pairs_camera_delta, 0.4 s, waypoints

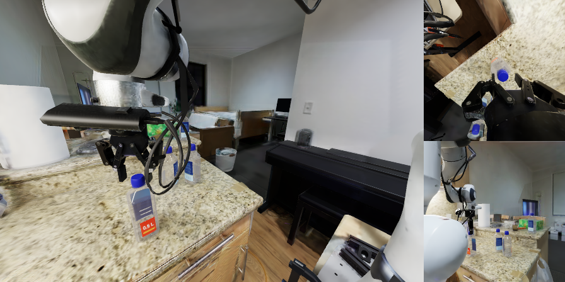R -188 91 335, -2 96 30, -100 -2 -2, 60. Camera 363, 2 -96 -29

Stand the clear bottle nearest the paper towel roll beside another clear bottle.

position x=+9 y=-72 z=+34 rotation rx=-0.1 ry=+0.1 rz=-0.6 grip=-1
